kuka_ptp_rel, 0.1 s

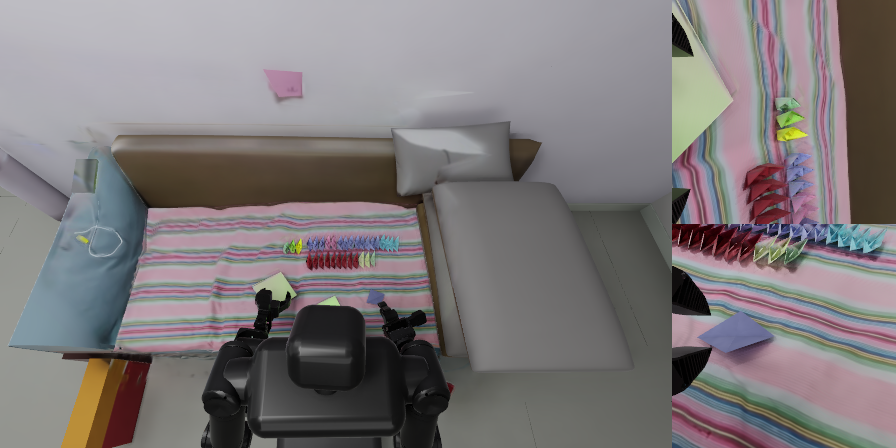R joints 33 -1 -11 -108 -84 28 -26, 296 -233 86, 63 17 -76, -71 -28 -65, 25. L joints 30 9 -1 -111 5 22 -3, 366 225 125, 80 -12 -58, -14 -99 1, 94. Camera -15 -11 1489, 46 -1 -89, -1 -100 1

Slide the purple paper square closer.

R: PTP_REL {A1 0.03, A2 -1.18, A3 0.83, A4 0.17, A5 -1.20, A6 -1.11, A7 -0.32}
R: GRIP(24.7)
